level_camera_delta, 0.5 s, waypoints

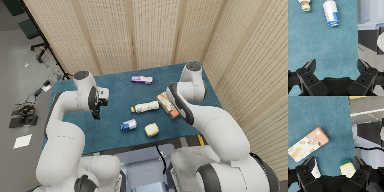R 213 886 525, -1 100 -1, -1 -1 -100, 80. L -280 872 469, 1 100 -2, 6 -2 -100, 85. Camera 1176, -1 83 55, 100 2 0

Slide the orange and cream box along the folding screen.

R474545557498524500495
